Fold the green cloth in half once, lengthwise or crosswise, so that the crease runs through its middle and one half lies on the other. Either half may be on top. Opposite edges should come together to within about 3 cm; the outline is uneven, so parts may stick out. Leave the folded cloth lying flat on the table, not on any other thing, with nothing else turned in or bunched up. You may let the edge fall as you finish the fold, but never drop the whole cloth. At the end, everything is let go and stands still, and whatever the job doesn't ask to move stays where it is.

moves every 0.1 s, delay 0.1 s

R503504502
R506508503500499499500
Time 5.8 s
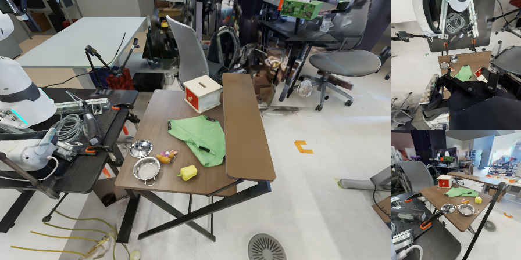C546 R408536378510599508514491599089e284474402

R515519508500497498500
R524529513499496496500
R536545520499493495491
R544557526499491494491
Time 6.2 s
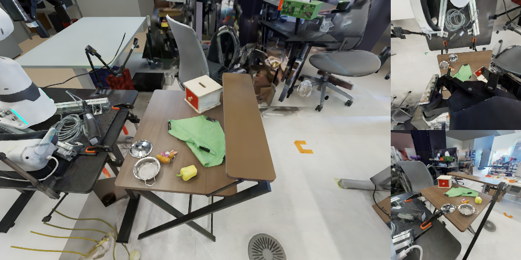C546 R412541379512599507513491599088e286473401

R551568530499490494487
R554574532499489494495
R557577533499489493490
R558578533499488493494
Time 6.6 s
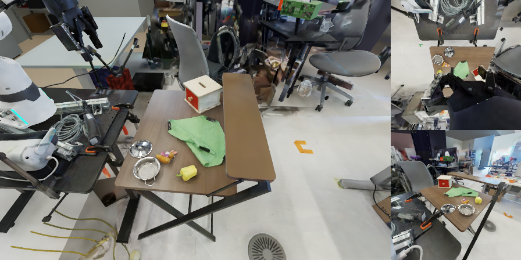C546 R426560387519598507503492600074e298467397

R560578532499488493488
R561579532499488494493
R562580531499489494489
R564580530499489494495
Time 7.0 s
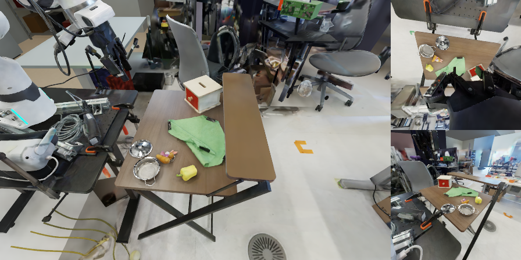C546 R441582397526596509491493599062e324461395

R567580527498489493489
R570581526497488493494
R570580525496489493490
R569579526496489493500
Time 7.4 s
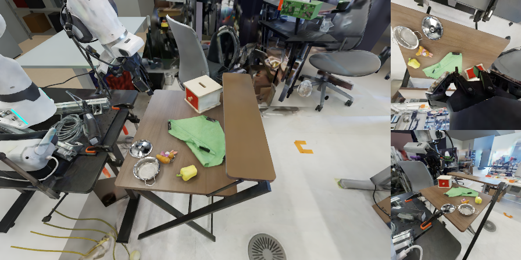C546 R456604406532594512481494598050e355465400

R561570522497491493493
R554560517499493494500
R543543510500495495500
R535528506501497496500
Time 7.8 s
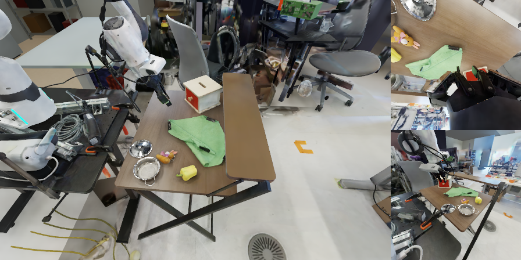C546 R470624413535593512471499596042e381479401

R525513504500499496500
R518504503500499497500
R512499502
R509497501
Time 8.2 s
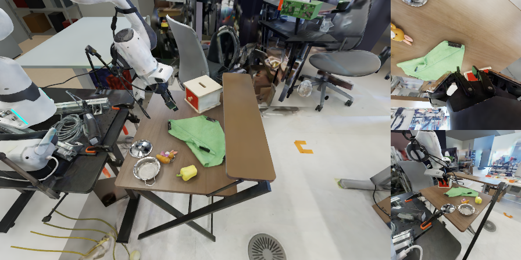C546 R475630414536592513469499595042e388486397

R508497501
R507497501
R506498500
R503500499
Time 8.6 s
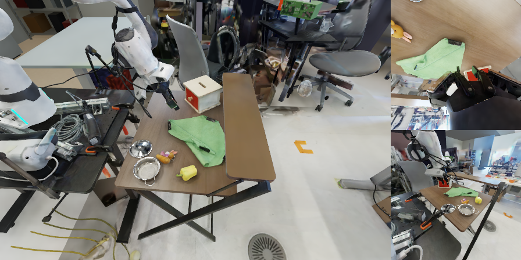C546 R477629415537592513469499595042e388486397

R502501499
hold
hold
hold
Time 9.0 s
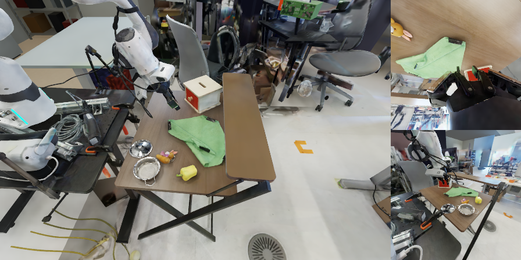C546 R478629415538592513469500595042e389486397

hold
hold
R500505501
R500510502
R501525502500501500500
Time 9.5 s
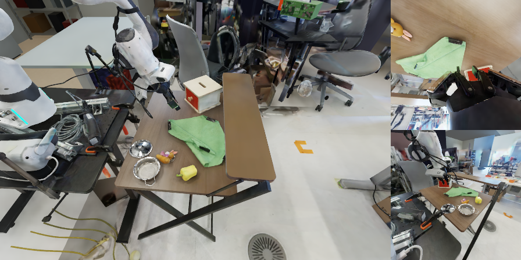C546 R478629415538592513469500595042e390487397

R502537503
R503542502
R504542501
R505536501
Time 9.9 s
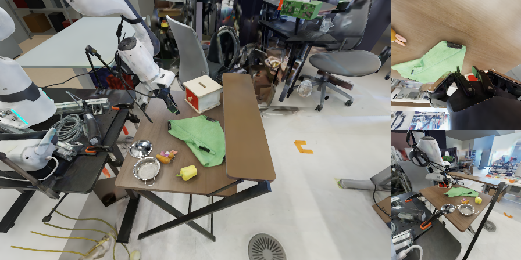C546 R477638415538592512470500595042e394493393

R506530501
R505524502
R505520503
R504513503500499499460
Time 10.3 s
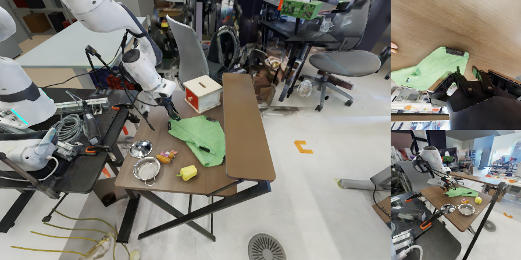C546 R477647415537592512471499596042e399501389

R503508502500499499460
R503503502500499499460
R502501502500499499469
R501500502500499499479
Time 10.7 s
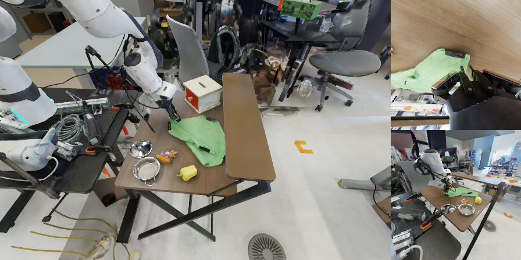C546 R478649415538592512471500596016e401504388

R501501502500498499489
R500501502500499500491
R499501501500500500491
R499500501500500500491
